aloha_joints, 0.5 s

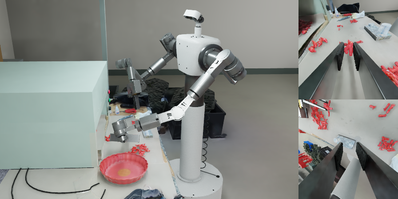R joints 146 -92 -115 -86 52 119 49, 403 -47 162, -3 42 -90, 4 -90 -43, 28. L joints -136 -88 125 -31 -91 85 111, 532 134 49, -30 -84 -44, -93 36 -4, 18. Camera 953 1673 878, -33 -88 -34, -94 35 0
[-2.365, -1.528, 2.183, -0.535, -1.591, 1.490, 1.931, 0.19, 2.542, -1.611, -2.001, -1.500, 0.905, 2.082, 0.854, 0.29]

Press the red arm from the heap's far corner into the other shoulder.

[-2.395, -1.561, 2.136, -0.433, -1.549, 1.502, 1.991, 0.00, 2.527, -1.601, -1.963, -1.534, 0.898, 2.122, 0.841, 0.29]
